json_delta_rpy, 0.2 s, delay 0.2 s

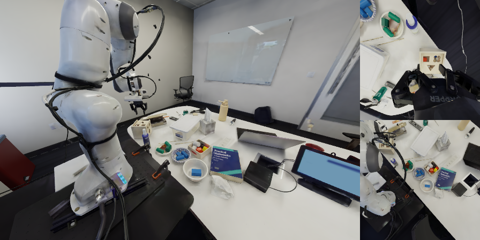R 362 421 256, 1 -1 -100, -67 74 -2, 64. Camera -24 -436 631, 64 62 -45, 69 -73 -2

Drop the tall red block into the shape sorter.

{"arm": {"position": {"x": -0.6, "y": -0.8, "z": 0.6}, "rotation": {"roll": -0.2, "pitch": -0.1, "yaw": 0.1}, "grip": 1.00}}
